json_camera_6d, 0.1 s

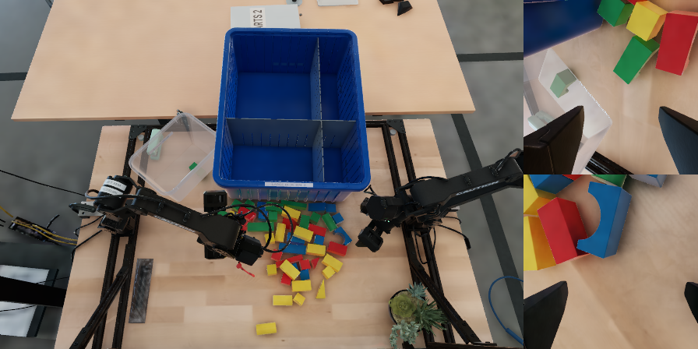R 313 185 999, -37 57 73, 58 -47 66, 80. L -139 124 956, -18 -17 97, -1 99 17, 52. Camera 1037, -1 -42 -91
{"right": {"position": [0.313, 0.185, 0.999], "rotation": [-0.721, -0.675, 0.156, 0.584, -0.471, 0.661], "gripper": 0.080}, "left": {"position": [-0.139, 0.124, 0.956], "rotation": [0.983, -0.017, 0.184, -0.014, 0.986, 0.168], "gripper": 0.052}}

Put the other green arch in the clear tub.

{"right": {"position": [0.314, 0.185, 0.999], "rotation": [-0.722, -0.674, 0.156, 0.583, -0.472, 0.661], "gripper": 0.080}, "left": {"position": [-0.138, 0.136, 0.965], "rotation": [0.959, 0.154, 0.236, -0.191, 0.971, 0.142], "gripper": 0.053}}
